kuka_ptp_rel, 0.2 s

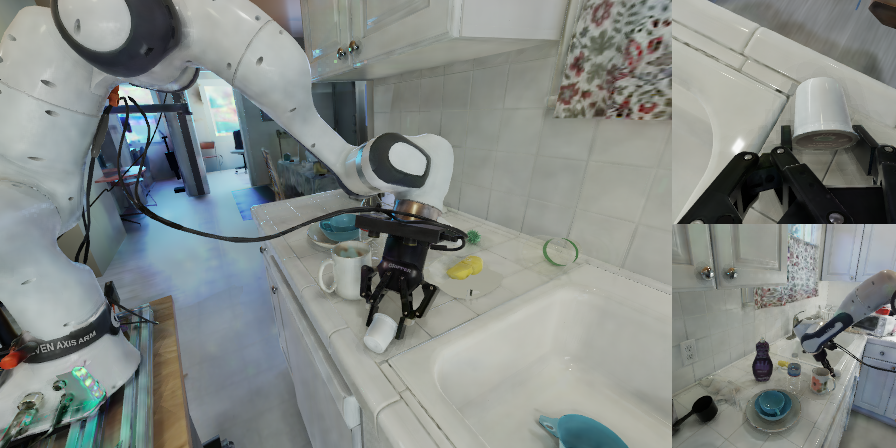R joints -15 33 -9 -99 -21 105 -35, 467 -310 20, -54 -23 -81, -39 92 0, 50. Camera 217 -602 377, 46 80 -38, 85 -52 -7

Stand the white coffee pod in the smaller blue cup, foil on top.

PTP_REL {A1 0.06, A2 -2.28, A3 -0.03, A4 -0.18, A5 0.21, A6 -1.66, A7 -0.47}
GRIP(9.8)
